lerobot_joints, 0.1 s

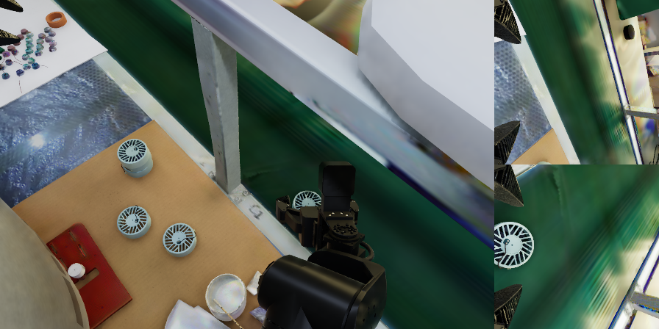R joints -7 -16 18 -109 10 51 41, 488 -74 40, 50 54 -68, 74 -68 0, 92. L joints 22 23 67 -110 -4 29 -93, 260 566 205, 71 -37 -61, -47 -88 -1, 92. Camera 175 -224 708, 35 38 -86, 74 -67 0
{"right_j1.pos": -7.0, "right_j2.pos": -15.6, "right_j3.pos": 18.5, "right_j4.pos": -108.7, "right_j5.pos": 10.5, "right_j6.pos": 51.3, "right_j7.pos": 41.0, "right_grip.pos": 99, "left_j1.pos": 22.5, "left_j2.pos": 23.3, "left_j3.pos": 67.4, "left_j4.pos": -109.6, "left_j5.pos": -4.4, "left_j6.pos": 28.8, "left_j7.pos": -93.4, "left_grip.pos": 100}

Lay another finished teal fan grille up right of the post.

{"right_j1.pos": -7.3, "right_j2.pos": -15.8, "right_j3.pos": 18.6, "right_j4.pos": -110.0, "right_j5.pos": 10.5, "right_j6.pos": 52.6, "right_j7.pos": 41.4, "right_grip.pos": 100, "left_j1.pos": 22.5, "left_j2.pos": 23.3, "left_j3.pos": 67.4, "left_j4.pos": -109.6, "left_j5.pos": -4.4, "left_j6.pos": 28.8, "left_j7.pos": -93.4, "left_grip.pos": 100}
